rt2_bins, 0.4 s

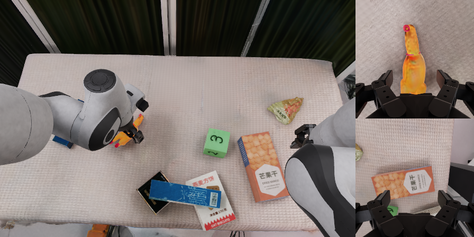R 318 -318 205, -1 0 -100, -100 0 1, 80. L 464 145 27, -1 -1 -100, -62 -79 1, 73. Camera 169 -20 847, 39 0 -92, 0 -100 0

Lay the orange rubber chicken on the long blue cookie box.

0 128 128 128 128 128 128 16 128 128 127 128 128 128 36
